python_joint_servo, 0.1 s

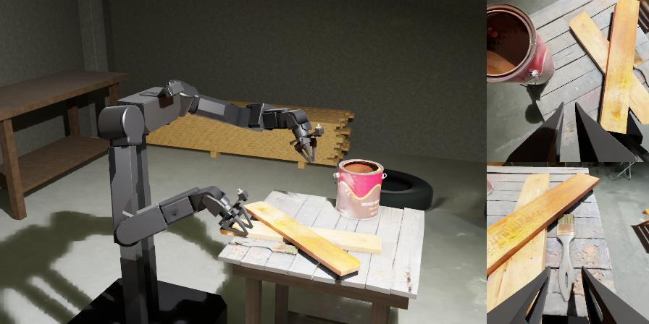R joints -10 15 37 -109 -5 -37 59, 545 -120 66, 79 3 -61, 4 -100 0, 49. L joints 62 -43 -55 89 66 10 -75, 671 230 224, 44 -21 -87, -45 -89 -1, 17. Torso joints 60. Base. Camera 1116 -1587 888, -35 87 -34, 93 37 0
right.servo_j([-0.166, 0.259, 0.644, -1.901, -0.091, -0.647, 1.029])
right.gripper.move(0.049)
left.servo_j([1.083, -0.744, -0.953, 1.556, 1.148, 0.177, -1.318])
left.gripper.move(0.017)
torso.move(0.060)
base.move(0.000, 0.000, 0.000)

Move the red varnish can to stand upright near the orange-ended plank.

right.gripper.move(0.050)
left.servo_j([1.124, -0.705, -0.955, 1.444, 1.153, 0.112, -1.300])
left.gripper.move(0.039)
